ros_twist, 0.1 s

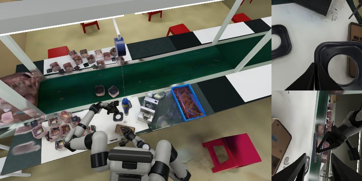R 264 100 114, 57 78 -23, 15 18 97, 39. L 421 159 80, -4 -73 -68, -98 -10 17, 5. Camera -82 -20 1304, 51 3 -86, 8 -100 2

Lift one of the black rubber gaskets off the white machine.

right_twist: {linear: {x: 0.007, y: -0.006, z: 0.004}, angular: {x: 0.00, y: 0.04, z: -0.06}}
right_gripper: {position: 0.040}
left_twist: {linear: {x: -0.037, y: 0.012, z: 0.014}, angular: {x: -0.03, y: 0.03, z: -0.03}}
left_gripper: {position: 0.000}
